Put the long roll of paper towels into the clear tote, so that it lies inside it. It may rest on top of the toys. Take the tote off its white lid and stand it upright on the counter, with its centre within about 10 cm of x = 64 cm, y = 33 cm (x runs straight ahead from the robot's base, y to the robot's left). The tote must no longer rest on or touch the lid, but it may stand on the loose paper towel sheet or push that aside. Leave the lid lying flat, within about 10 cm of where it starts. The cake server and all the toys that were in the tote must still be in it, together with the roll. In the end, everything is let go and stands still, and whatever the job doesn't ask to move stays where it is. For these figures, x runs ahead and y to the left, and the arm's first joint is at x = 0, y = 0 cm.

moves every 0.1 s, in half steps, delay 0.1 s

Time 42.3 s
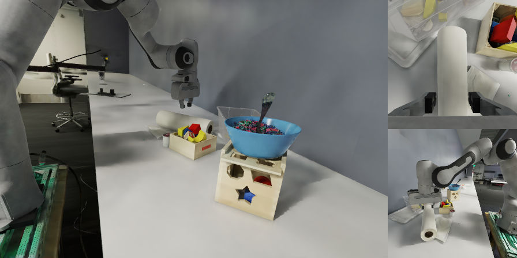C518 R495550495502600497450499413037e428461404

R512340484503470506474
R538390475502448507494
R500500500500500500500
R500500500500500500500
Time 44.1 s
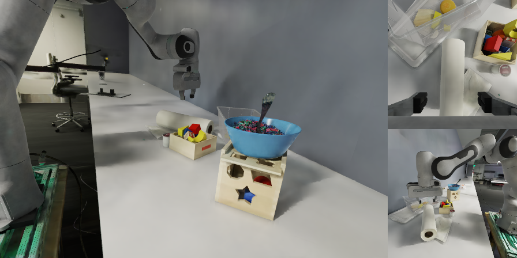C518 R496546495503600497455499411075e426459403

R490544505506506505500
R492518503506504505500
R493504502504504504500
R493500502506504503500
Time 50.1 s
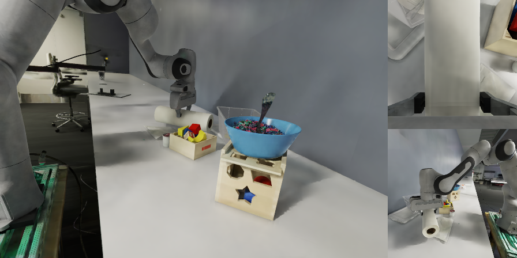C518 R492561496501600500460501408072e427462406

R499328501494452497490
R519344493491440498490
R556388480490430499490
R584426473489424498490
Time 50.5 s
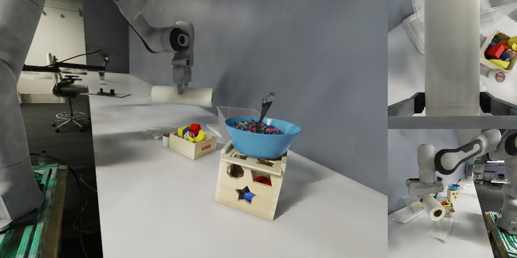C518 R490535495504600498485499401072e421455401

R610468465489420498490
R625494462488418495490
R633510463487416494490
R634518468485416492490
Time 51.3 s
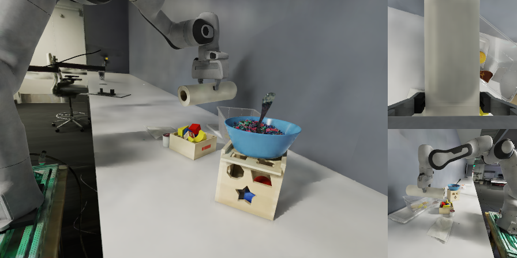C518 R520530482511599496567490427072e431460399

R641510469490418491490
R641512469491418492490
R643514467491418492490
R644514466491418492490
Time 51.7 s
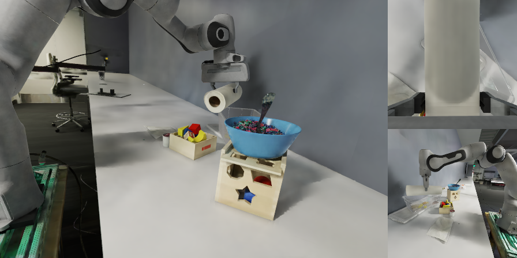C518 R538531475515599497592485464072e439467398

R627512472494432492490
R608510479495448493490
R573508488496470496490
R547504496496486496490
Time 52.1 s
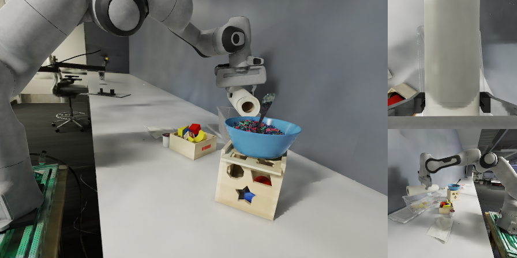C518 R553533471518598501598482499072e447475397

R528500499
R521498497
R518496495
R518498492
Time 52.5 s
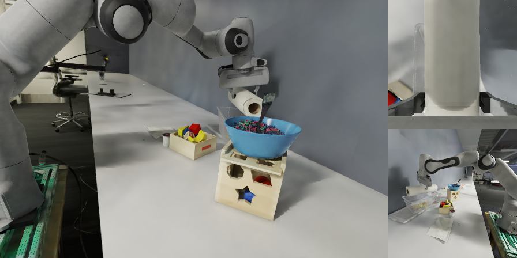C518 R555533471519598502598481504072e449478398

R519498493
R518496495
R514494496
R507492498
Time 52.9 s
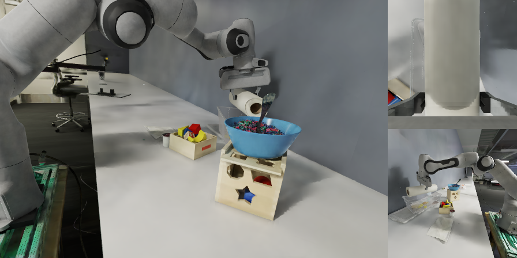C518 R557534470519598500598481505072e450480399

R501492501
R496494502
R494498503
R496500502
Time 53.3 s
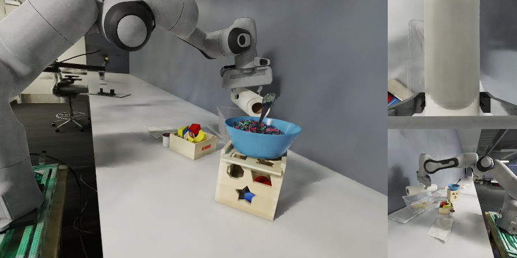C518 R558533470520598500598480504072e451481398

R496500499
hold
hold
hold
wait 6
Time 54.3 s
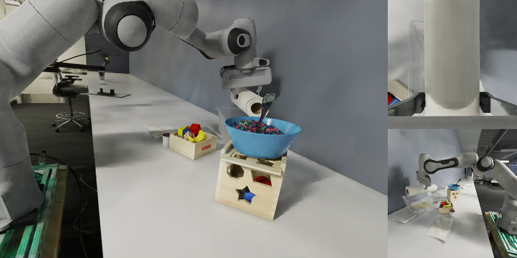C518 R558533471520598500598480503072e451481399

hold
hold
hold
hold
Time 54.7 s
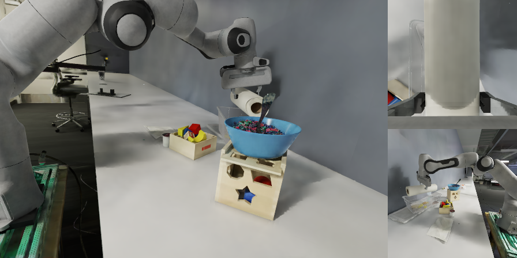C518 R557533470520598500598480503072e450481398

hold
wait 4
R506518503
R510536504
R517570505500502503490
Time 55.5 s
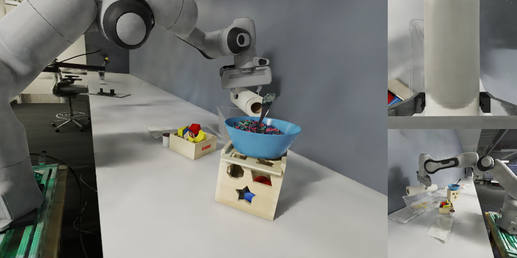C518 R557533470520598499598480504072e451481398

R524598506
R530618508503502506490
R536626511505500507490
R532606510504500504490
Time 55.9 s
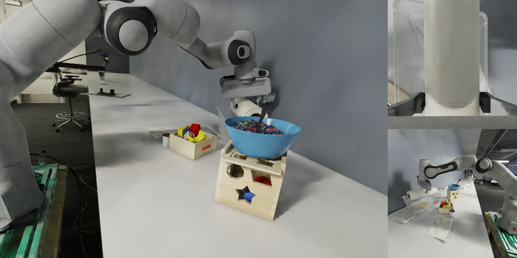C518 R558546469518598498598482503072e452485399

R529582513
R523554513
R519532512
R515514511503498500514
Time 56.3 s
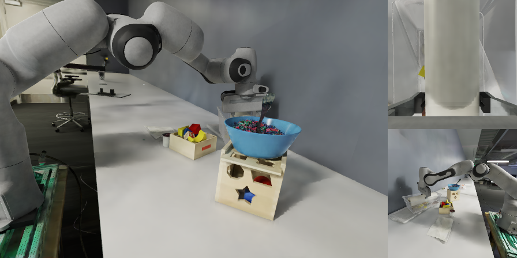C518 R560559469516599499599484502072e455492400

R516506509503498500506
R515502508503498500506
R515504508
R513506506
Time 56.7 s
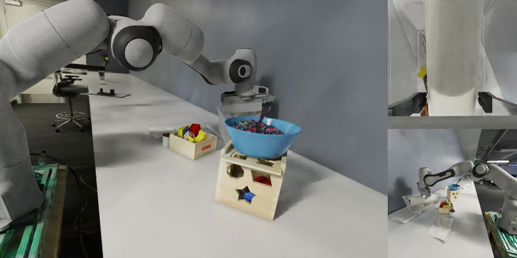C518 R561559470516599499599484502076e455493401

R513508506
R512508505
R510502504
R509498502
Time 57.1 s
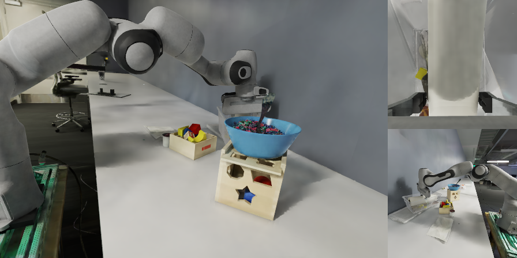C518 R561561470516599499599484502076e456495401

R504492501
R503490500
R501492501
R499492501
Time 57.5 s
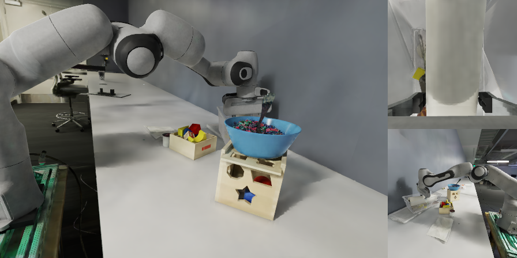C518 R562561471516599499599484503076e456497402

R497496500
R497498500
hold
hold
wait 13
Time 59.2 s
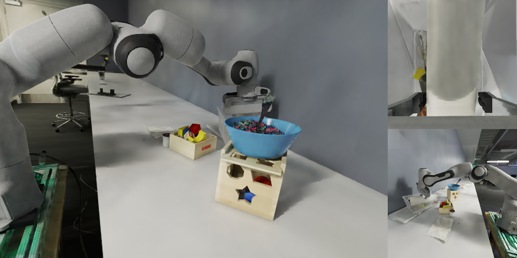C518 R562561471516599500599484503076e456497402

hold
hold
hold
hold
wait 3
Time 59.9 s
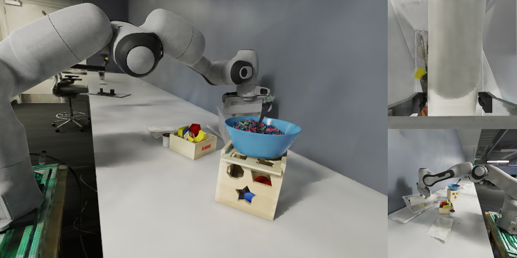C518 R562560471516599500599484503076e456496402

hold
R500478500500502497500
R501454501
R492424500501500496500
R479404500
R439424499500500500473
R404450497499500501473
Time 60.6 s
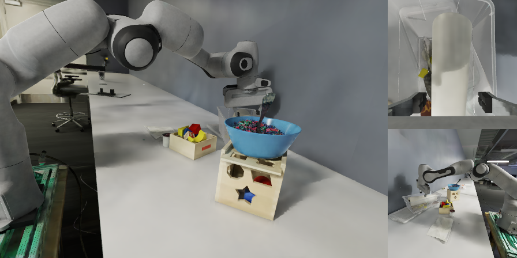C518 R562550471518598501598482503070e454490401

R375480492499502504487
R359498489497504503508
R365516486497506503500
R377526484497506503500
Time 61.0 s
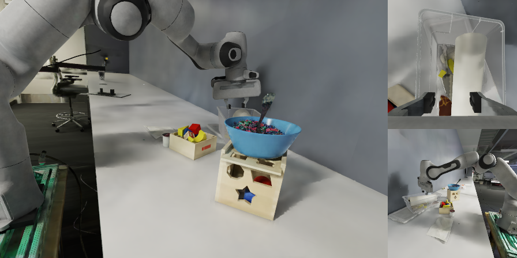C518 R546546473515599502599484505050e447475396

R420542484500506500500
R461556489501506499500
R495564493503506497500
R515570498503506497500
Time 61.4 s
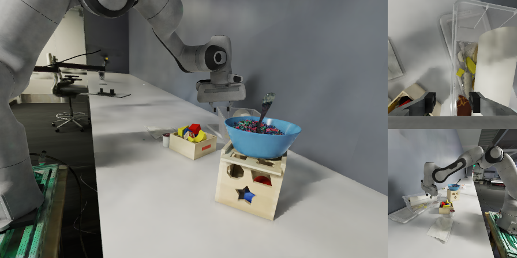C518 R533551471514599500599486505048e441466393

R524562503503506497500
R527554508501506496500
R526538513501506496460
R523522513501504493460
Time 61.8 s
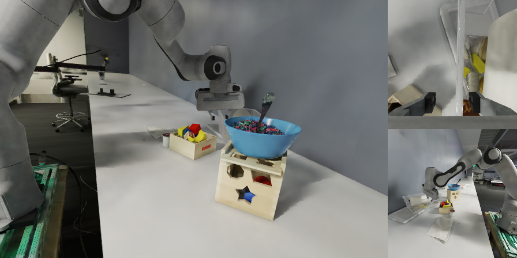C518 R532560469512599501599488505041e443468393

R525510514501504493467
R522506514501504493488
R519506515500504494500
R519506515500504494500
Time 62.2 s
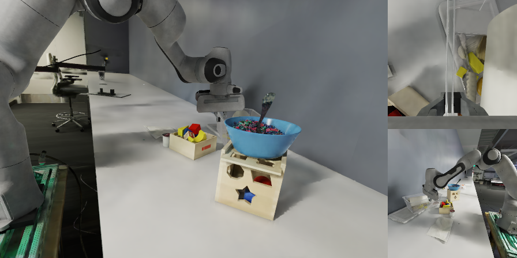C518 R533561469512599501599488504003e444469393

R519508512500504494500
R519506512
R516506509
R512506505
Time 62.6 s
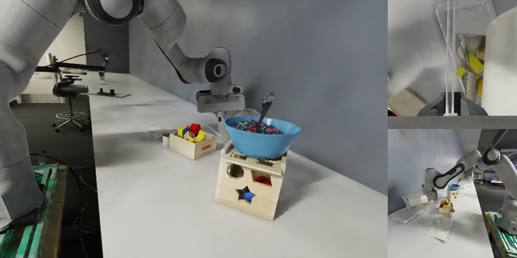C518 R534561470514599501599486502002e444469394

R506506503
R501506499
R497506497
R497506497
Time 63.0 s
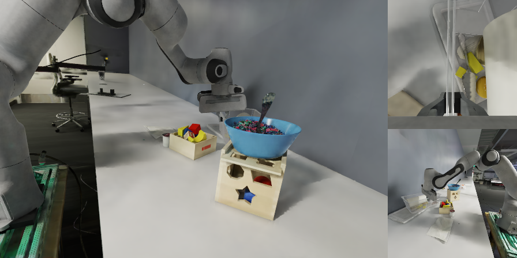C518 R536561471515599501599485502002e445471394

R497506497
R497506497
R496486499498500493497
R494468500498500487497
R486434506499498480497
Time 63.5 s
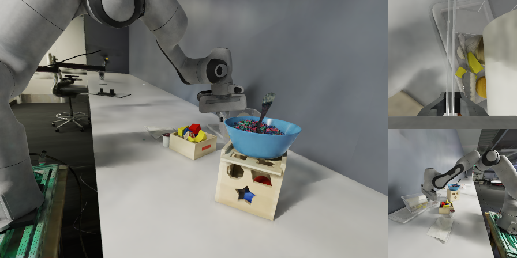C518 R536561471516599501599484502002e445470395

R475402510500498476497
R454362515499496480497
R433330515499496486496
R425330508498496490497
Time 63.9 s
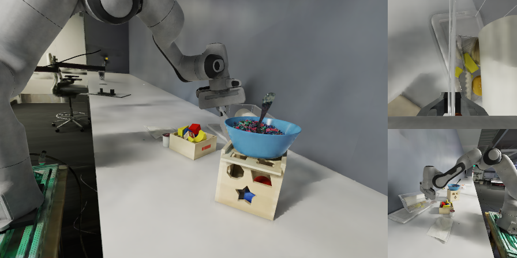C518 R536553476524597502597476503004e442468395

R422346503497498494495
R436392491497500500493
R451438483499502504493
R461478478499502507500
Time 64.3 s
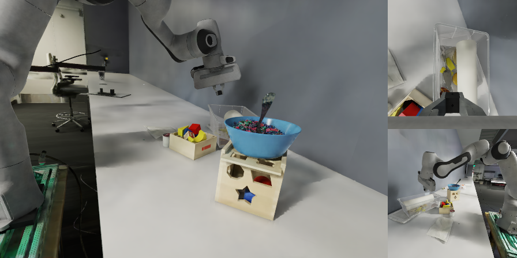C518 R530532480530595502595469506000e434460395

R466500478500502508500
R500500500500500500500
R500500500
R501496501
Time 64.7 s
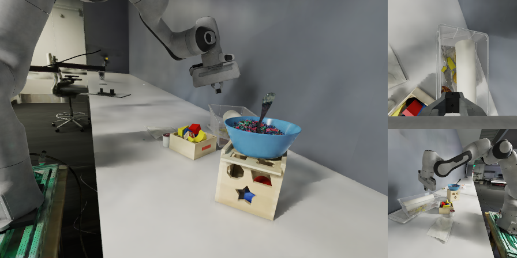C518 R529532480530595501595470506000e432459394

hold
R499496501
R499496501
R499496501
